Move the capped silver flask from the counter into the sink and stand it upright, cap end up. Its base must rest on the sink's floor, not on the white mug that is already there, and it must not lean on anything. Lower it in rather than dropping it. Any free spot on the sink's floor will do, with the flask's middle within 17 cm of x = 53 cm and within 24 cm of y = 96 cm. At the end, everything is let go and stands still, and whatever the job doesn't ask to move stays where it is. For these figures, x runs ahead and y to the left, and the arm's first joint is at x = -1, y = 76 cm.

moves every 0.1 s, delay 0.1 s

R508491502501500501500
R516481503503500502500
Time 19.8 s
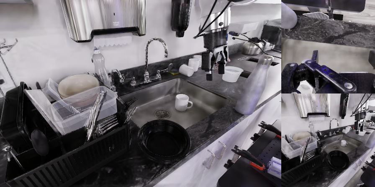C530 R569556369517597481422501437089e650450314

R531464506505500504500
R545450507507500506500
R557441507509499507500
R564439506510499507500
R564451504509498506500
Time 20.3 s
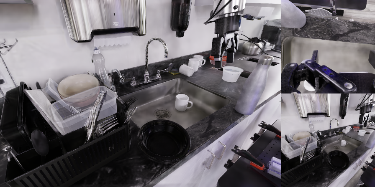C530 R579541373510599486421499439089e660452305

R562464502509498505500
R558475502508498504500
R543487501505498502500
R543493501505498502500
R542498503504498502500
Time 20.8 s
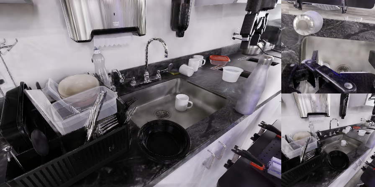C530 R596530375503600495421499439089e674459290

R543499504504498502500
R541499503504498502500
R533499501504498501500
R528499500503498500500
R524500499
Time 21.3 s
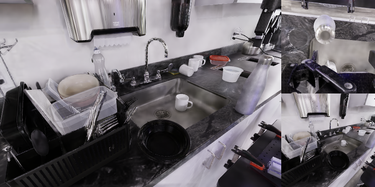C530 R607529377500600498421499438089e679464283

R523501500
R521501500
R520501500
R520500500
R520500500
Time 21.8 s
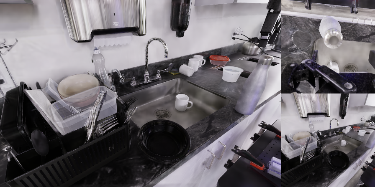C530 R611530378499600499421499438089e681466281

R519500500
R516499499
R513499498
R510499498
R510499498
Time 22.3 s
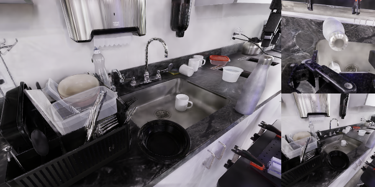C530 R613530378499600499421499438089e681467280

R510500498
R508500498
R505500499
R503500499
hold
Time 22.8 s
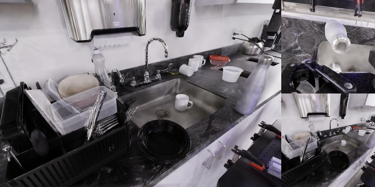C530 R616530378501600500422500437089e682468279

hold
hold
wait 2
R498510500500501501500
R497520499
R496527500
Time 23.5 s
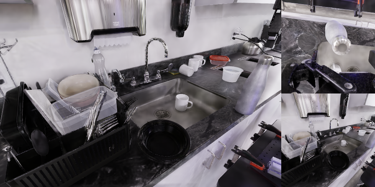C530 R616532377501600499422500437089e682468279

R494529502
R494526503502501502500
R494521504502501502500
R494515504503501502500
R495511505503501503500
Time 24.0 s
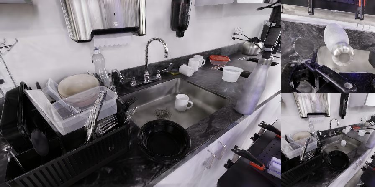C530 R616540376502600498423500437089e682468279

R495510505503502503500
R495510505503502502500
R495510504502502502500
R495511504502502502500
R495508504502502502500
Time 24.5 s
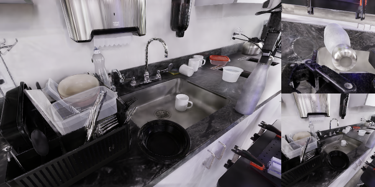C530 R616544376501600498422500437089e682468278

R495506505502502502500
R495503505503502502500
R495501505503502502500
R495501505502502502500
R495501505502502502500
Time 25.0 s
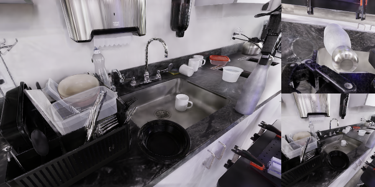C530 R616545376501600498422500437089e682468278

R496501504502502502500
R497501502
R498500500
hold
hold
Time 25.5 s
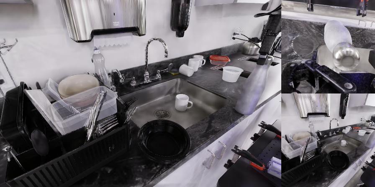C530 R615545378500600500422500438089e682468278

hold
hold
hold
hold
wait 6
R499500499499499500460
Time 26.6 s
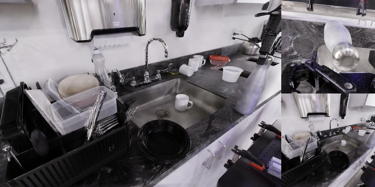C530 R615545377499600500421500438089e682468278

R499500500500499500460
R499500500500499500460
R499500500500499500460
R499500500500499500460
R499500500500499500460
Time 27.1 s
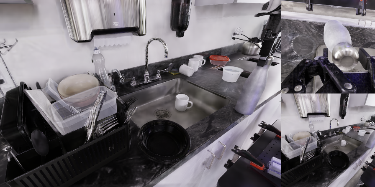C530 R615545377499600500421500438048e682468278

R499500500500499500460
R499500500500499500460
R499500500500499500460
R500500500500499500460
hold
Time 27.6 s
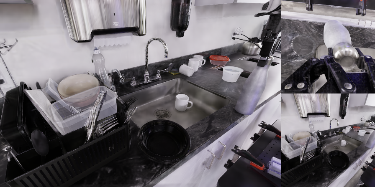C530 R615545377499600500421500438041e682468278

hold
hold
hold
R498488501
R497475501
R484470505
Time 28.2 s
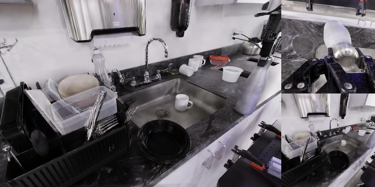C530 R614545377499600501422500437041e682468279

R471467509
R462469512
R456477514498502497490
R452485516497503497490
R449490519497503497490
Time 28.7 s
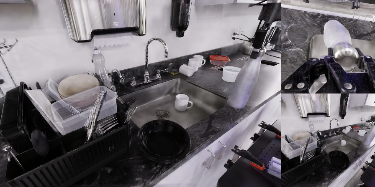C530 R603537380498600501424499435041e679463285

R459493518498503498490
R458493519499503498490
R456493519500504499490
R451492520500504499490
R459492517500504499490
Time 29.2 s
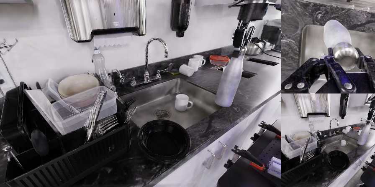C530 R588537384499600500424499435041e669456296

R457495517499503499490
R455497519499503499490
R451499520500504500490
R459499517500504500490
R465511515500504500490
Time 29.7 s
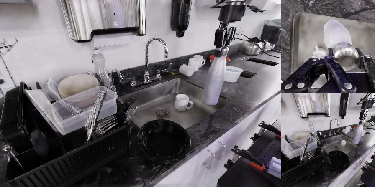C530 R574538388499600500424499435041e660452306

R470522513500503499490
R472531513500503500490
R479524510500503500490
R486528508500504500490
R492532506500504500490
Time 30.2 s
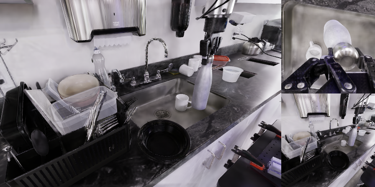C530 R566549391500600499424499435041e652450314

R496539504500504500490
R498532503500503500490
R499535502500503500490
R499534502501503500490
R498533502501503500490
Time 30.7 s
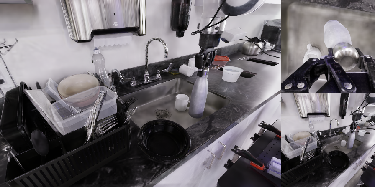C530 R565563392500600498424499435041e647450319

R499530502501503500490
R499522502501503500490
R499517503501503500490
R499513503501503500490
R499511503502503500490
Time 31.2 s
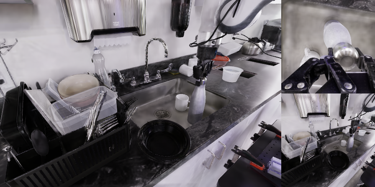C530 R565573392500600498424499435041e644450323

R499510503502503500490
R500509503502503500490
R500508503501503500490
R501507503501503500490
R500507503501503500490
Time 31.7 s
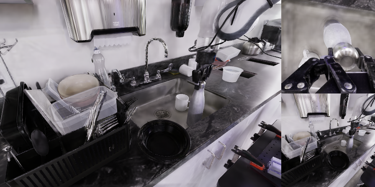C530 R565577391500600498424499435041e642451325

R500504503502503500490
R500501503502503500490
R500499503502503500490
R500498503502503500490
R501497503502503500490
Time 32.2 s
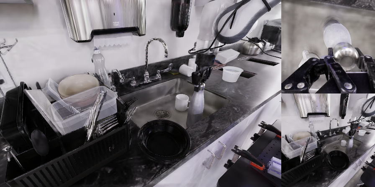C530 R565579391500600498424499435041e641451326

R501497503501503500490
R501498503
R502498503
R502498503
R502498503
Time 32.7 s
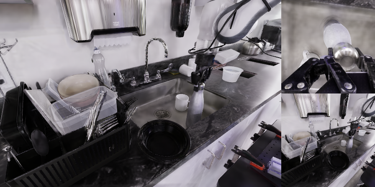C530 R564579392500600498422499437041e641451326

R502498502
R502498502
R501498501
R501498501
hold
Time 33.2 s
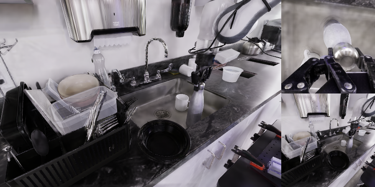C530 R565578392500600499422499438041e641451326

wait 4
R501503499
R501506499
R501506499
R501509499
R500512500
R500511500
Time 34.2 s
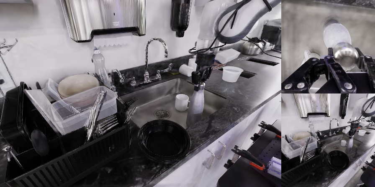C530 R565579392500600499422499437041e641451326

R499513501
R498514501
R498513502
R498514502
R498515502
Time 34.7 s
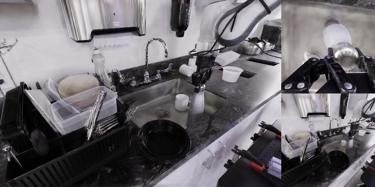C530 R565581392500600499422499437041e640451326

R498513502
R498516501
R499519501
R499519501
R500500500
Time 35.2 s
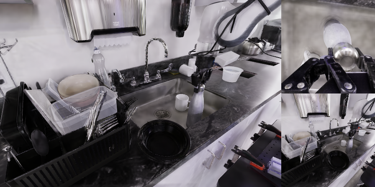C530 R565581392500600499422499437041e640451327

hold
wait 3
R500500500500500500540
R500500500500500500540
R500500500500500500540
R500501499500500500540
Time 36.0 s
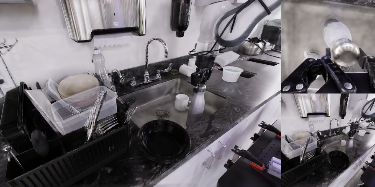C530 R565580393499600500422499437058e640451326

R501502499500500500531
R501503499499500499522
R501503499499500499514
R501503499499500499505
R501503499
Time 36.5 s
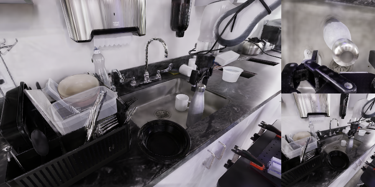C530 R565580393499600500422499437089e641451326

R500503499
R500503500
R500502500
hold
hold
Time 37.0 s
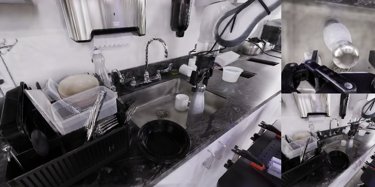C530 R565581392500600499422499437089e640451326

hold
R499477501
R499454501
R499433501
R500420500
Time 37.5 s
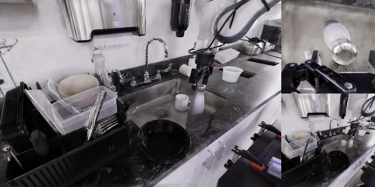C530 R565574393501600498422500437089e642451324

R502438498
R503462497
R503485496
R502498497
R501501498
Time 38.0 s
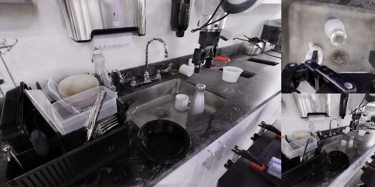C530 R565558393501600500422501437089e648450318

R501501498
R501501498
R501501498
R500501498
hold
R499500498
R498499499
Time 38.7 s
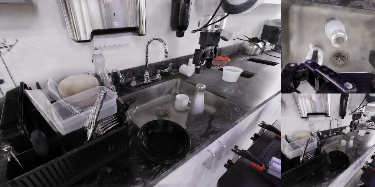C530 R565559393501600499422500438089e648450318

R499499499
hold
hold
hold
hold
hold
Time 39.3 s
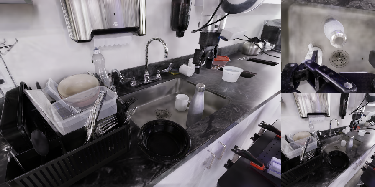C530 R565559392501600499422500438089e648450318

hold
hold
hold
hold
hold
